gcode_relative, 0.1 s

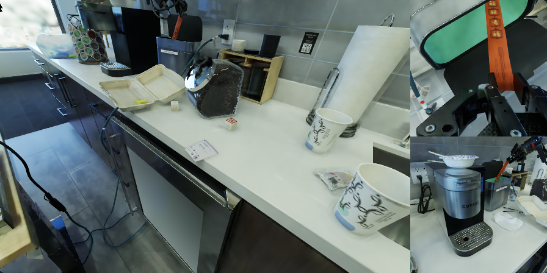R 833 39 330, 66 41 -63, 0 83 55, 27. Camera 208 -676 302, 64 52 -57, 66 -74 7

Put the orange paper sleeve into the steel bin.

G91 G1 X5.5 Y5.9 Z-15.6 A-2.1 B2.2 C0.5 S0.5
